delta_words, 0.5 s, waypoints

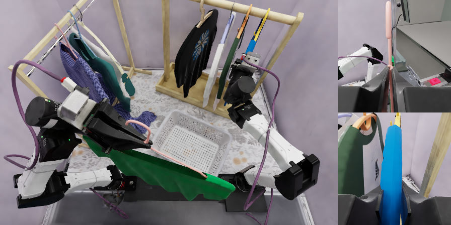R 293 534 556, 41 -20 89, 91 0 -42, 19. L -55 354 147, 89 -31 -34, -35 1 -94, 5. Camera 961, -1 85 52, 100 1 0

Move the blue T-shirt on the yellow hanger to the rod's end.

R right 1 up 11 near 3 tipaway 0 close 19 L right 0 close 5
